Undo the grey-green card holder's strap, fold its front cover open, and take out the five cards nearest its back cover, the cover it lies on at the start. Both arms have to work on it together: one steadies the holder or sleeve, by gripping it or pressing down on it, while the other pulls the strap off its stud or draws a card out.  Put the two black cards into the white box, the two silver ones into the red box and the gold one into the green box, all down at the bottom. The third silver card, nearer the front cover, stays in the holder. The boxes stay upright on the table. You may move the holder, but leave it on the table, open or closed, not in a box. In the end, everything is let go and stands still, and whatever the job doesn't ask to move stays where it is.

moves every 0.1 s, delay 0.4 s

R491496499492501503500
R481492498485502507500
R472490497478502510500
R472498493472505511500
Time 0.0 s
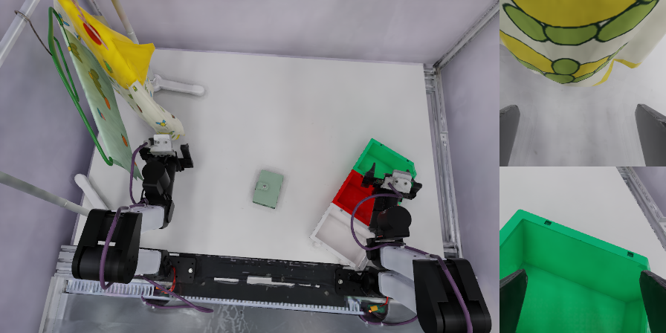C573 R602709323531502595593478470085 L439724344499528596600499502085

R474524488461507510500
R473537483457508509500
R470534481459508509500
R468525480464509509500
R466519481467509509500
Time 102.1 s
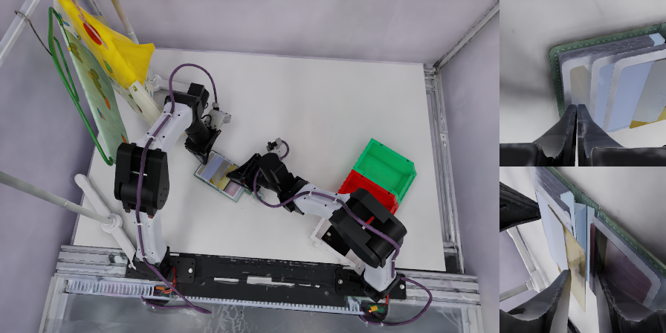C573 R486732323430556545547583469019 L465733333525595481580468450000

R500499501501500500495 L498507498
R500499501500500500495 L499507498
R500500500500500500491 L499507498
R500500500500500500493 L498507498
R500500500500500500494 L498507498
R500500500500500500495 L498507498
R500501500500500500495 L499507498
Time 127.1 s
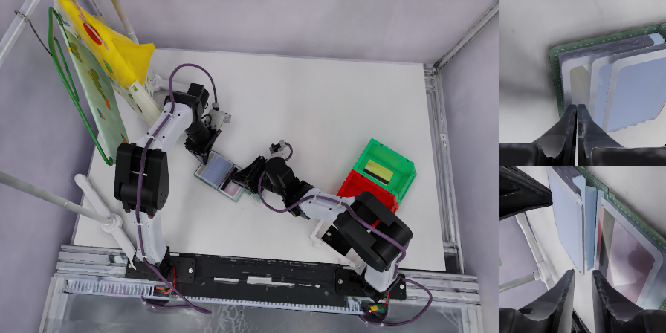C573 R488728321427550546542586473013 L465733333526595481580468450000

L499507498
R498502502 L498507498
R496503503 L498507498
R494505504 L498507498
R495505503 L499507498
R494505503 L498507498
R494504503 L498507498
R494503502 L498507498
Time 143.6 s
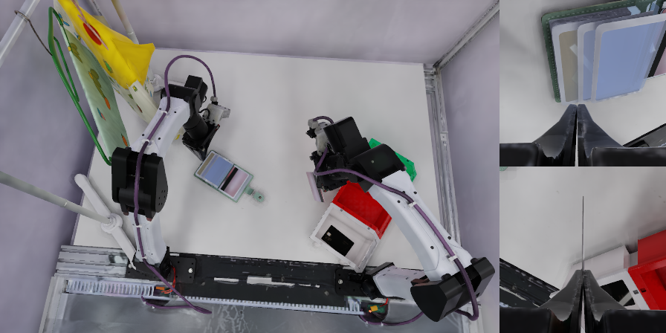C573 R545697308472594520590519539001 L464725333525595481581469450000

R556507491501481471500
R553507493501482473500
R548504494501484475500
R541503496501487478500
R529502498501491483500
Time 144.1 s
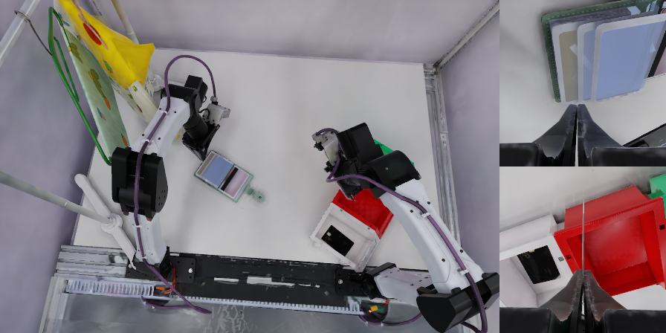C573 R563697306493597525578490561001 L464725333525595481581469450000

R524502500501493486500
R521502502501494488500
R520502502501495488500
R519501502501496489500
R517501501500496490500
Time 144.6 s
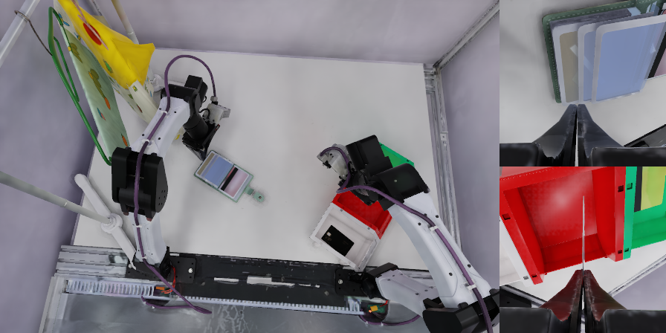C573 R576698303509595528562472573001 L464725334525595482580469449000

R517502501500497490500
R517502501500497490500
R515502501500497491500
R512501501500498492500
R509501501500500494500
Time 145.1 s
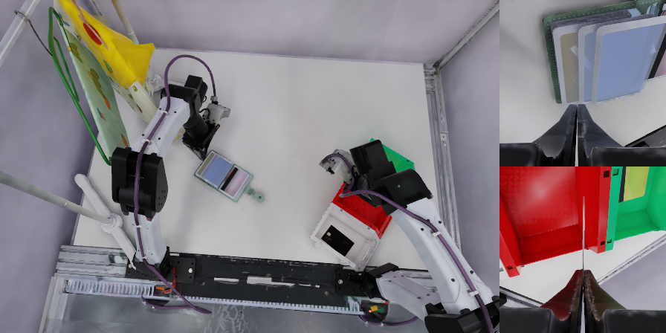C573 R581699303514594531555466576001 L464725334525595482580469449000

R507501501500501495500
R506502501499501495500
R506502501499501495500
R506502500499502496500
R505503500499502496500
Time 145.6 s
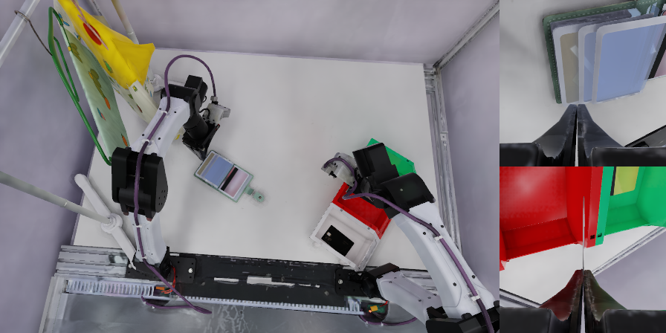C573 R584699303518593533550463578001 L464725334525595482580469449000

R503503500499501497500
R502503500
R500503500
R499503500
R499502500
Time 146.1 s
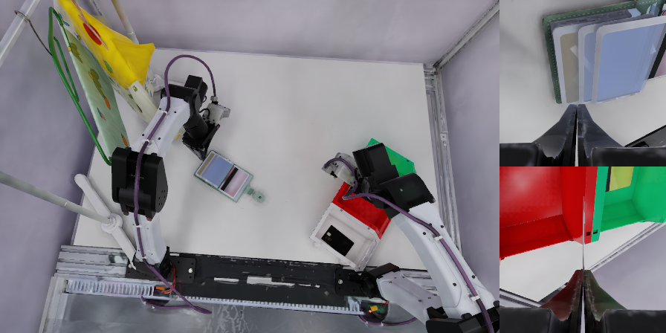C573 R585698303520592533549461578001 L464725334525595482580469449000

hold
hold
hold
R498515500500501501490
R498530501
